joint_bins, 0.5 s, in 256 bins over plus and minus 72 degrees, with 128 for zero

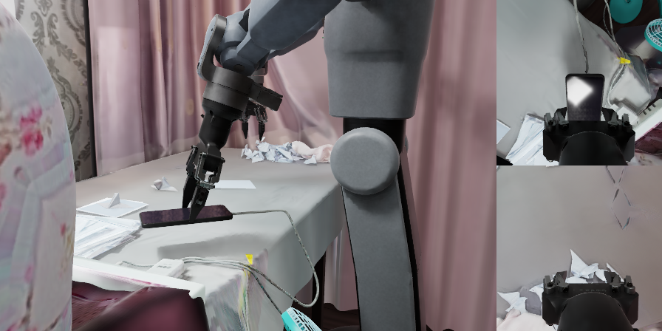R joints 46 33 -101 89 37 -40 -51, 466 -365 83, 0 0 -100, 93 -37 0, 71. L joints -25 19 89 -135 50 -6 60, 236 437 69, 25 22 -94, -67 75 0, 70. Camera -148 1044 294, 40 -89 -20, -91 -41 0

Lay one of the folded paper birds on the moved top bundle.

128 128 128 128 128 128 128 179 129 128 128 128 128 128 128 144
